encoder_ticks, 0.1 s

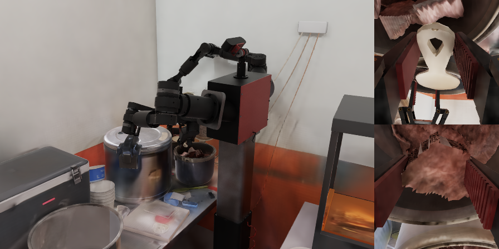R joints 4 61 119 53 -16 52 44, 515 -266 201, -15 4 -99, -56 -82 5, 49. L joints 9 90 9 -100 -24 73 68, 343 -116 228, 51 -44 -74, 55 83 -12, 32. Camera -763 1386 1045, 55 -76 -34, -81 -59 0
2091,2747,3406,2653,1867,2634,2548,49,2152,3073,2154,906,1775,2879,2817,32

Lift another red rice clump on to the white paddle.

2106,2749,3406,2647,1865,2652,2551,49,2153,3074,2153,906,1775,2879,2819,0
